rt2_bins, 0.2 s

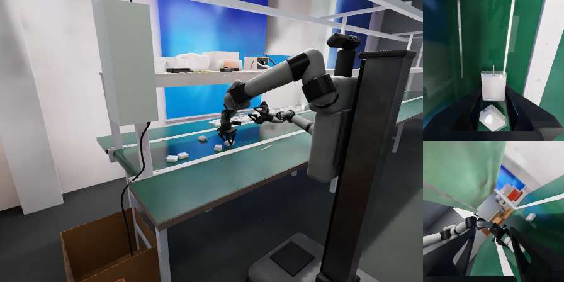R 526 -110 176, 42 85 30, 68 -8 -73, 66. L 521 86 21, 3 -23 -97, -100 -7 -1, 39. Camera -412 920 442, 76 -57 -31, -60 -80 0

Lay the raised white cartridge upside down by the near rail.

0 128 128 128 128 128 128 65 128 128 125 129 130 128 255
